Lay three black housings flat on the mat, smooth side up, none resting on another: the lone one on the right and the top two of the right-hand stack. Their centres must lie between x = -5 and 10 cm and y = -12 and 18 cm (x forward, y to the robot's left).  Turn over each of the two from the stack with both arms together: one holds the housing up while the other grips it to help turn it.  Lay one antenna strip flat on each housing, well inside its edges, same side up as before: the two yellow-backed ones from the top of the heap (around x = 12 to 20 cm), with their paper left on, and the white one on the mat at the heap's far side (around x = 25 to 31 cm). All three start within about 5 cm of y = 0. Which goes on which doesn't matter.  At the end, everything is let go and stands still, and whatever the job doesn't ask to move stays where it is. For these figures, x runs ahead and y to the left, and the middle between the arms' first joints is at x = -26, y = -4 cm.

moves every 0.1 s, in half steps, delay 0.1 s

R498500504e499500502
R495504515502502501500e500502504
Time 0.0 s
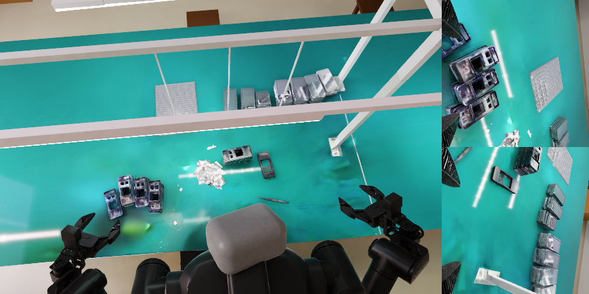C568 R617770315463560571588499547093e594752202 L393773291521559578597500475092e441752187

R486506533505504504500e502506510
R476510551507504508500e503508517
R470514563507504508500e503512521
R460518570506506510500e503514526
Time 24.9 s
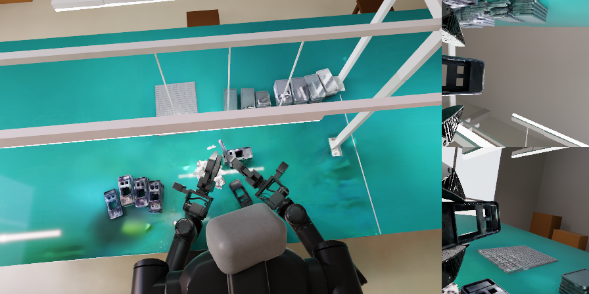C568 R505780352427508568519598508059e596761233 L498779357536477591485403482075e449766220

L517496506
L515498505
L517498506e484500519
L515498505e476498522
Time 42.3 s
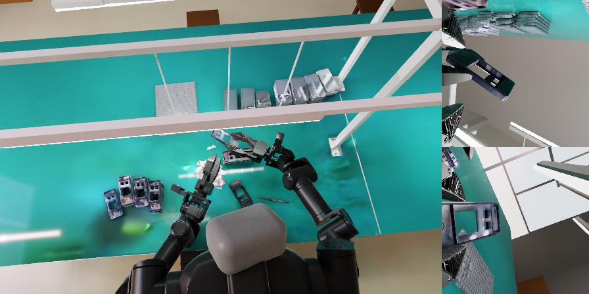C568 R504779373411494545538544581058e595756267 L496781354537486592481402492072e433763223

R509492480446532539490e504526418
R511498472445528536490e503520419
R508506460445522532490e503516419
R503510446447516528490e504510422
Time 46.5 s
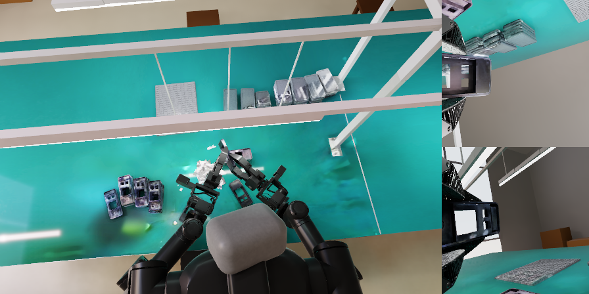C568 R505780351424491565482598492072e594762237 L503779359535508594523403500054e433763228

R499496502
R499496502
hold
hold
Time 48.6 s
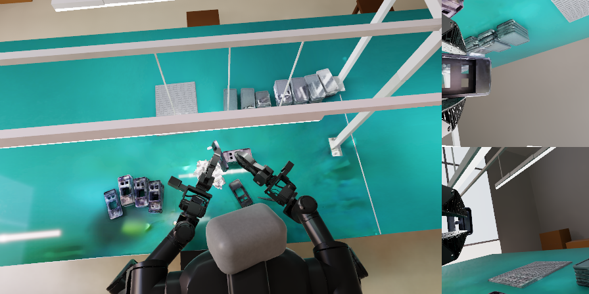C568 R513779356424490565481598492017e598761240 L496775356534507594523403499054e426760225

R510502502 L497500496
R509502504 L495500496
R509502504 L495500497
R511502505 L495500497
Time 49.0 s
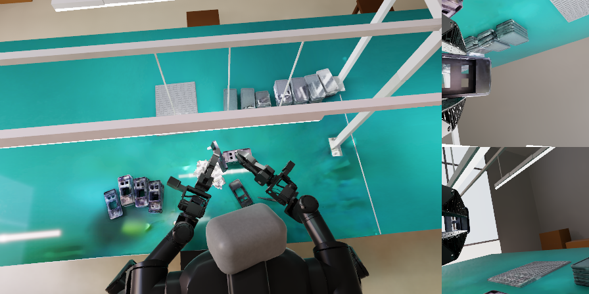C568 R515779356424490565481598492017e599760241 L495775356534507594523403499054e425760224

R511502505 L495500496
R507502503 L497502496
R504502502 L499504497
hold
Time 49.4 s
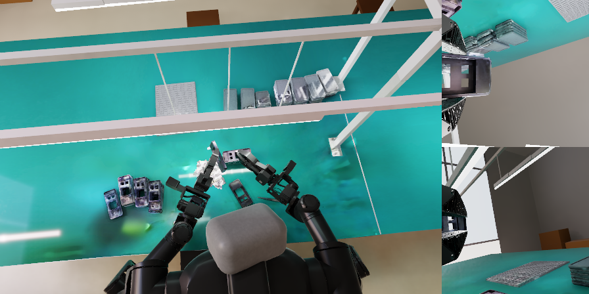C568 R516780357424490565481598492017e599760241 L494774355534508594523403500054e424759224

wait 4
L509502495500504504490e497498501
L531504481501512512490e491496500
L556508460501524525490e483492499
L578520438501536536490e476488500
L581538419502542547490e470482499
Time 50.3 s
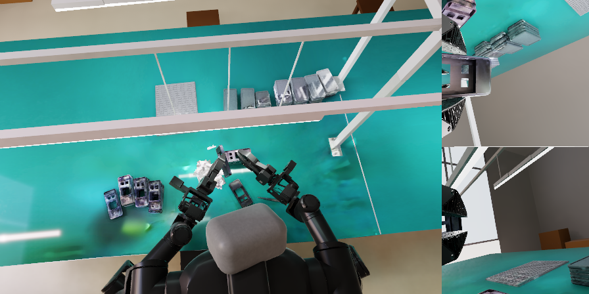C568 R516780357424490565481598492017e599760241 L504777348547514587538408494054e421758224

L573562402501544558490e465480499
L552580390501544567490e461476497
L523594387503544572490e461474499
L488602395504540575490e461472499
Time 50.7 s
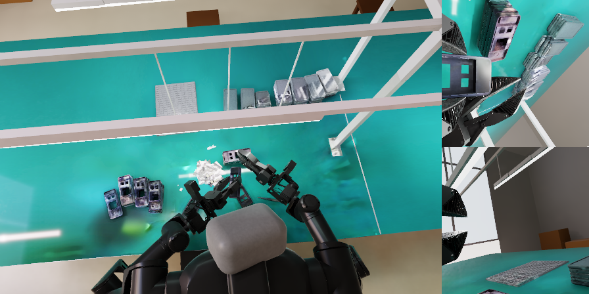C568 R516780357424490565481598492017e599760241 L515794326560540570572435475054e414753223

L457602409506534576490e462472500
L435588427508528572490e465472499
L422572445509522564490e470474499
L422550463509518555490e474478499
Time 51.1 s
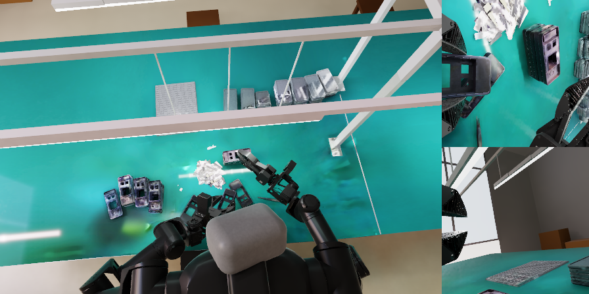C568 R516780357424490565481598492017e599760241 L502813311545565561588481456054e407748223

L437534474507512541490e482484500
L461514488507506523490e489490499
L485506495502502510490e496496500
hold
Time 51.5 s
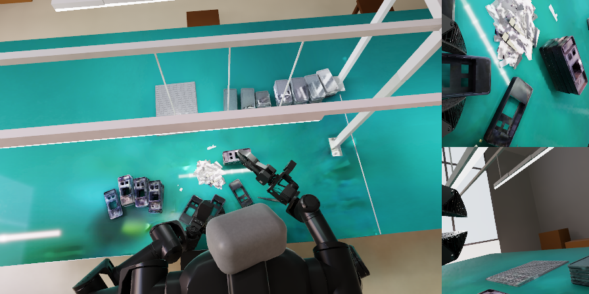C568 R516780357424490565481598492017e599760241 L492818308534571561587500451054e404746223

L504496502
L505496503
L504496502
hold
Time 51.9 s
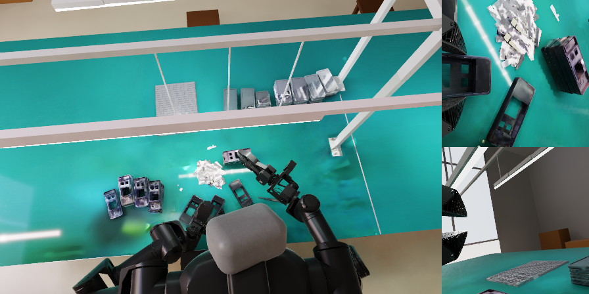C568 R516780357424490565481598492017e600760241 L493818307535571561587500451054e404746223

hold
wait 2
R511500496500500500523 L502504501
R524500491500500500523 L500512500
R529502490498500499518 L500518500
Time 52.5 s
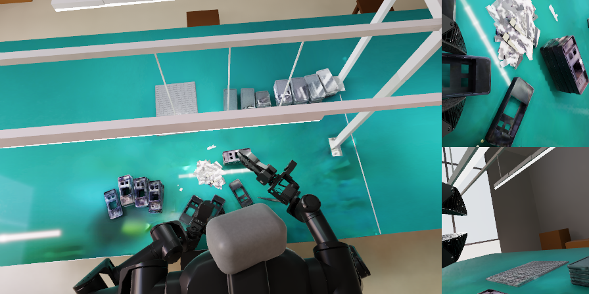C568 R518779356424490565481598492033e601759241 L493818308535571562587500451054e405746223

R528502487498500499507 L499520497
R528500487 L501518498
R528502487 L499518497
R520502492 L499514497
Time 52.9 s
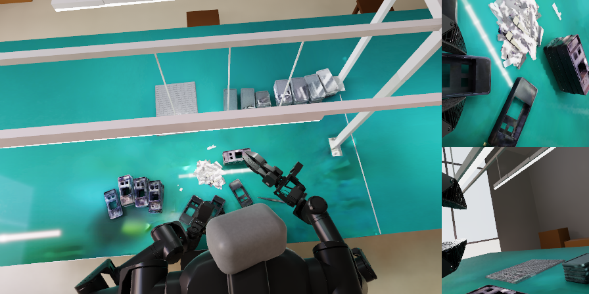C568 R524780354424491565482598492039e604758239 L493821308535571562587500451054e405747223

R520500492 L499510497
R522498491 L501508498
R528500489 L501508498
R528502489 L501508498
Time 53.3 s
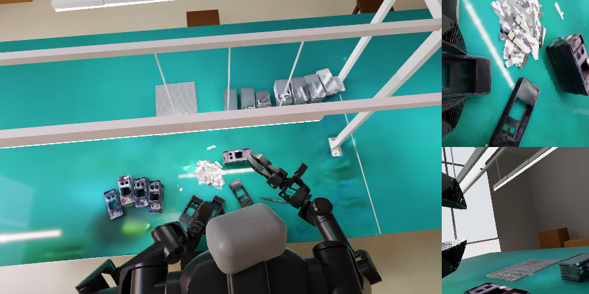C568 R528779353424491565481598492039e607756237 L493822308534571562587500451054e406747223

R526502488 L499506497
R525502490 L499506497
R520502490 L499506497
R512500494 L499506497500502500519
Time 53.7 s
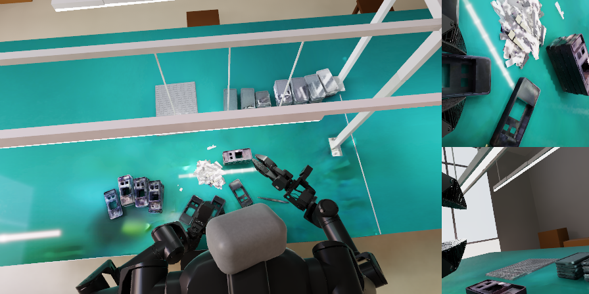C568 R533780351424491565482598492039e610755236 L493822308534571562587500451054e406747223

R504500497 L499504497500502500519
L497506496500500500516
L496504498500500500507
L499504497
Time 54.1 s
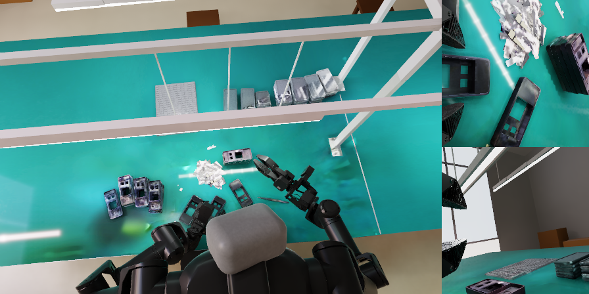C568 R534780351424491565481598492039e611754236 L493823308535570562587500451072e406747223

hold
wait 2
L500492500
L500486500
L500482500
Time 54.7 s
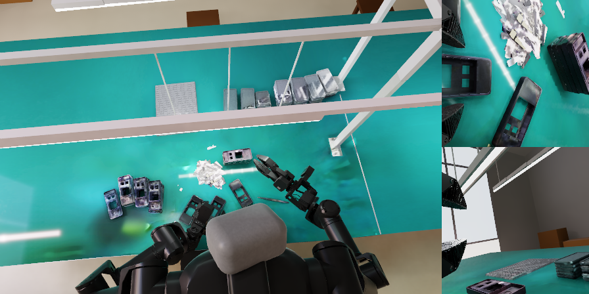C568 R534780350424491565481598492039e611754235 L493822308535570562587500450072e405747223

L500482500
L500488500
L499488502500500500460
L500488500499500502460
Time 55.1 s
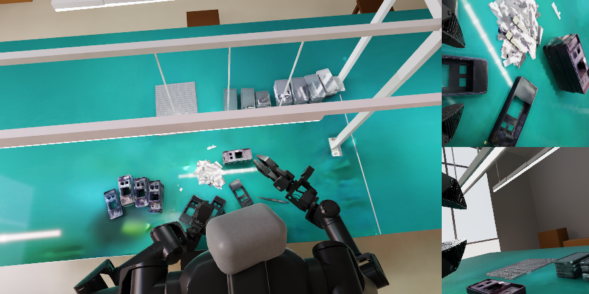C568 R534780350424491565481598492039e611754235 L493820307535571562587500450065e405746223

L501486503500500500460
L503486504501500498470
L500486504500500500482
L501488503500500500490
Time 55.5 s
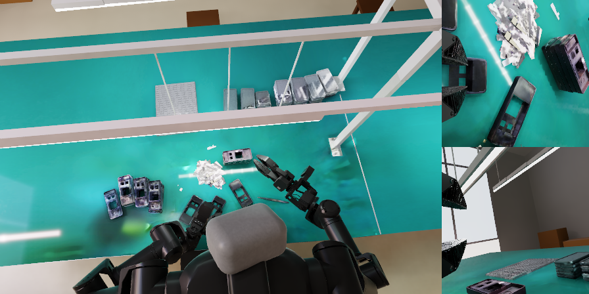C568 R534780350424491565481598492039e611754235 L493818307535571561587500450020e404746223

L500488504
L498488504
L499488502
L501488503
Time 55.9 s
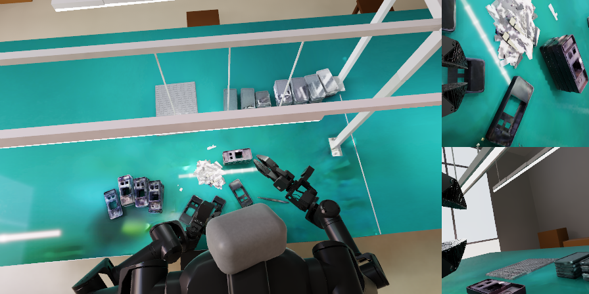C568 R534780350424491565481598492039e611754235 L493816307535571561587500450017e404745224

L501490503
L500488504
L498488504
L499488502
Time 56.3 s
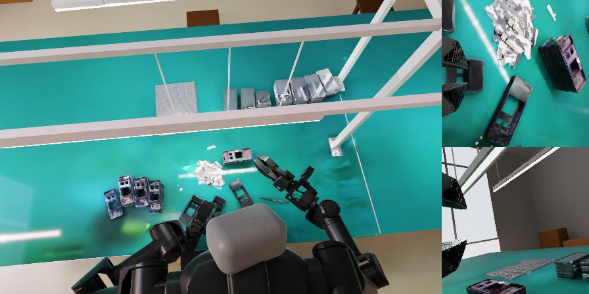C568 R534780350424491565481598492039e611754235 L493815307535571561587500450017e404745224

L499490502
L501494503
hold
hold
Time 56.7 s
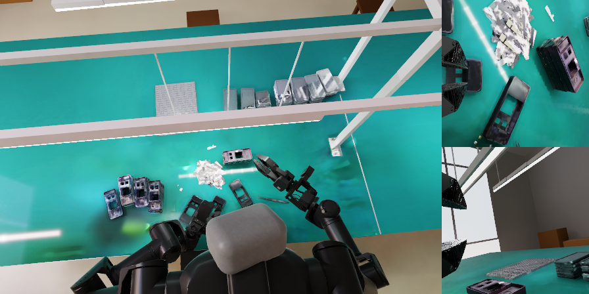C568 R534780350424491565481598492039e611754235 L493814308535571561587500450017e404745225

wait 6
L503502504e501502503
L506506516501508503500e505506513
L510516531500516504500e510512531
L509522551501522507500e514516549
L507524565499526511500e520516565
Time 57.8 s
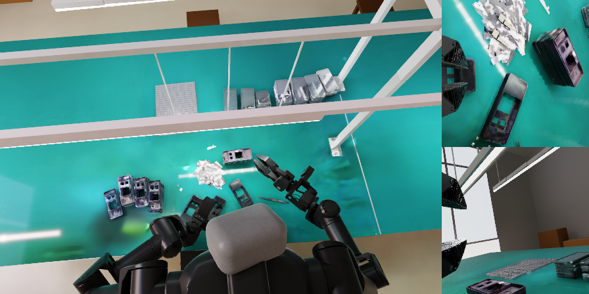C568 R534780350424491565481598492039e611754235 L495816313540572557581502441017e405747230

L502524574496526514500e525516578
L497518581493526514500e529510589
L489510583490524515500e528502595
L480500584488522516500e529492598
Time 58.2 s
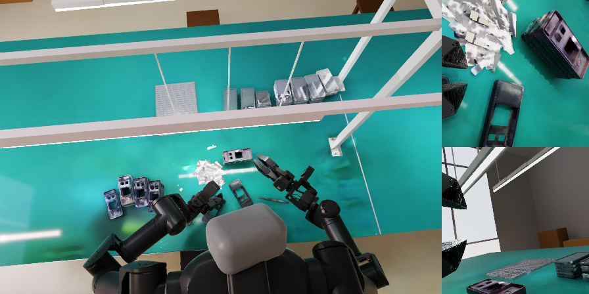C568 R534780350424491565481598492039e611754235 L495821327543579544567505426017e410748246

L477488580486518515500e530484596
L475478572485512513500e528478591
L474472563486508511500e526474581
L475470552488504512500e522472566
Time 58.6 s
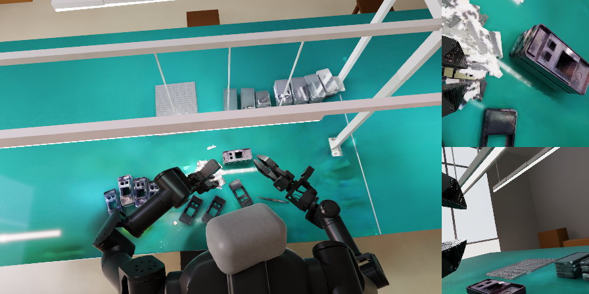C568 R534780350424491565481598492039e611754235 L490817340539587530559502419017e416745263

L482474538491502509500e518476551
L489482523496502505500e510486529
L491496509e504494511
hold
